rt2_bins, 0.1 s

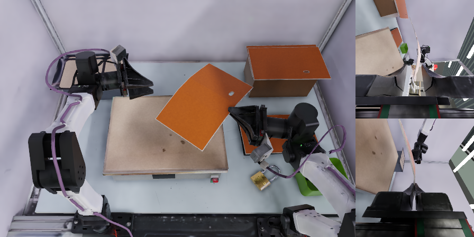R 265 -96 295, 10 99 0, -2 0 100, 3. L 359 155 294, 26 -96 -7, -17 -12 98, 42. Camera -169 34 937, 54 3 -84, 4 -100 -2

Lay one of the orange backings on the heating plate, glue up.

0 126 130 129 128 128 131 255 129 126 128 127 132 127 134
